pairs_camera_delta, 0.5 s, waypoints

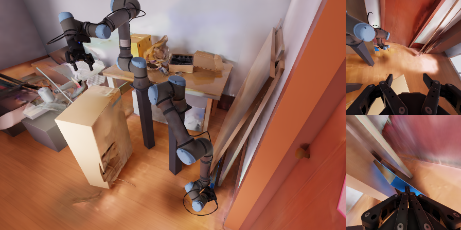R 326 632 1481, 52 -2 85, 35 92 -19, 0. L -495 -248 975, 32 95 3, -53 20 -82, 88. Camera 1541, 0 -79 -62

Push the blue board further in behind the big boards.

R: position x=+17 y=-28 z=+35 rotation rx=+4.0 ry=+1.4 rz=-2.3 grip=-1 | L: position x=+0 y=+0 z=+0 rotation rx=+0.1 ry=+0.0 rz=+0.0
